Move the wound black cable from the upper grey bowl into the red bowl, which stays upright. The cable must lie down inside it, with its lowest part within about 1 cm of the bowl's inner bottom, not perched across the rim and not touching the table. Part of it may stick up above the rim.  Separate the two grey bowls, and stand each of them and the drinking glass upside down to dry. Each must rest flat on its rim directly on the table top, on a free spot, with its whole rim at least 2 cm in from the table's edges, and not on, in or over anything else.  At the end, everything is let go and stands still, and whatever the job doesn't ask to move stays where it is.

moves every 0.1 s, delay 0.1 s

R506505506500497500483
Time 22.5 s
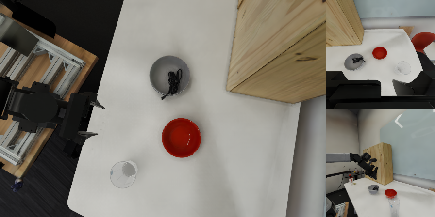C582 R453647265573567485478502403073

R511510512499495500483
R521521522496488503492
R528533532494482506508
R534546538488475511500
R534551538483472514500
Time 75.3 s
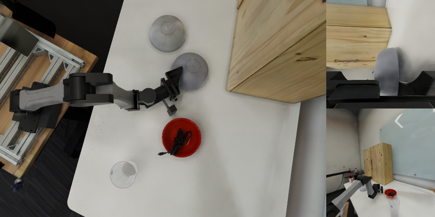C582 R516709323587508549495600492075

R500485499474498489500
R501490501472497489500
R503492503471496488500
R504494503470495488500
R502497503470495489500
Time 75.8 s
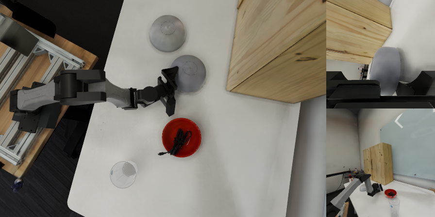C582 R513714323584522549499592460075

R502500502470495490500
R501502499470495490500
R499508497470496492500
R497512495472497495500
R494515492474498497500
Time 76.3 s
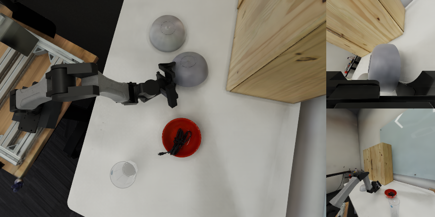C582 R511713326581526552517575435075

R490518488480501500500
R486520483485503502500
R484519479489505504500
R484515477491506503500
R484510477493506503500
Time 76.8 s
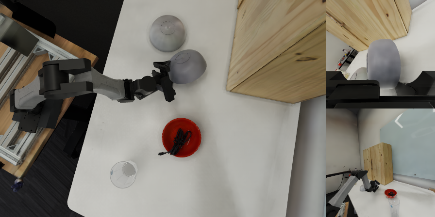C582 R506714326579531552523564427076

R487504476494506502500
R500489481497505498500
R506486486499505497500
R509486490499505496500
R510486491500505496500
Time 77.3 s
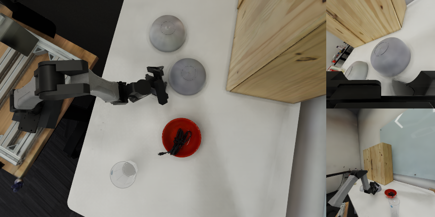C582 R499719322578538550519561423073

R510486491500505496500
R510486491500505496500
R510486491500504496500
R510486493500503496500
R509486497501502496500
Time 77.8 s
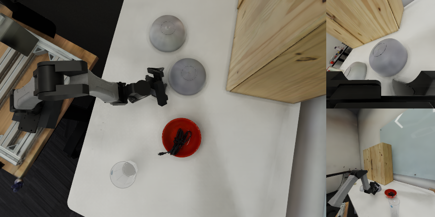C582 R500718320579539547516560422073

R506487503501500496500
R504489506501499496500
R503493506501498497500
R503495505501499498500
R503495503
